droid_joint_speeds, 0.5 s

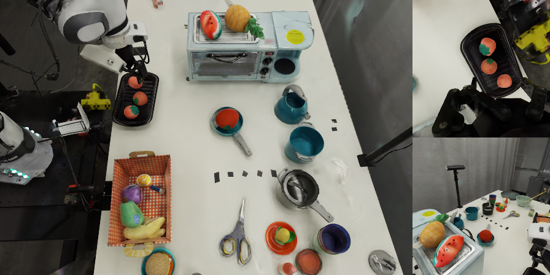R joints 20 -4 16 -151 1 146 -23, 333 245 153, -3 -3 -100, -85 52 1, 88. Camera 567 -390 919, 2 45 -89, 100 -5 0

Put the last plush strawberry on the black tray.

[0.00, 0.00, 0.01, 0.00, 0.00, 0.00, 0.00, 0.00]
